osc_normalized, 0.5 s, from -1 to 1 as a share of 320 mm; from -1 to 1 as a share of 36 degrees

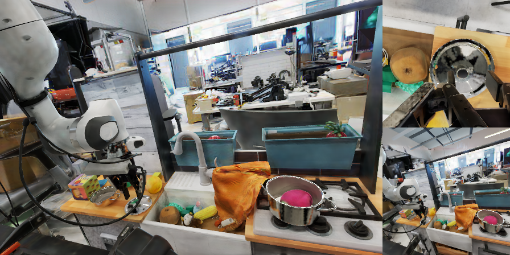R 576 93 45, -2 0 -100, -21 98 0, 45. Camera 172 -371 435, 86 41 -31, 36 -91 -18

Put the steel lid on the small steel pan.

[-0.001, -0.004, -0.045, -0.004, -0.006, -0.001, -0.03]
